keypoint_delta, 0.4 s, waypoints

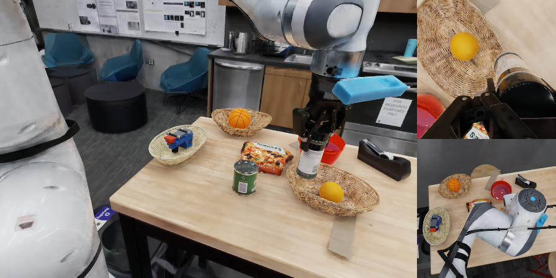R 247 297 511, 0 100 0, -93 0 -37, 52. Camera 482, 1 49 87, 100 -2 0

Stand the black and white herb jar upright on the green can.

R388485556468500483542501513
